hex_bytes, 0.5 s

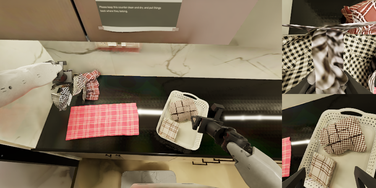R 278 650 231, -18 71 69, 95 30 -6, 71. L -469 730 505, -13 95 29, 98 8 15, 43. Base. Head 0 60. Camera 894, -1 87 50, 100 1 0

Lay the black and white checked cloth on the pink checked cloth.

80080080080080080031E6B69525C975E87086793F800800800800800
